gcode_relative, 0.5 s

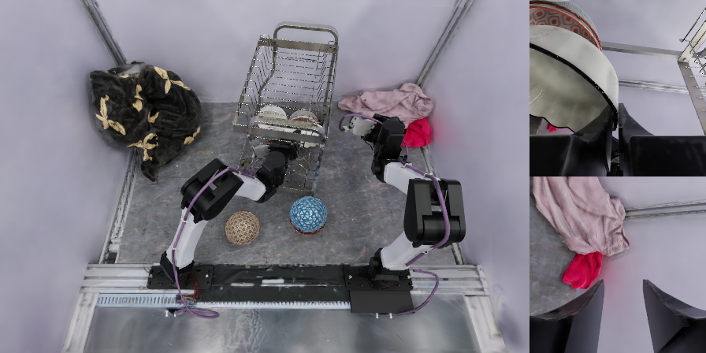R 472 -385 181, 94 -21 -26, 20 -27 94, 40. L 449 -70 164, 97 -23 3, 2 21 98, 5. Camera -168 16 955, 49 3 -87, 1 -100 -3

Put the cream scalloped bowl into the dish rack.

T1 G91 G1 X0.0 Y0.0 Z0.0 A0.0 B0.0 C0.0 S39.8
T2 G91 G1 X2.4 Y-0.2 Z10.2 A-0.3 B2.1 C0.0 S0.0
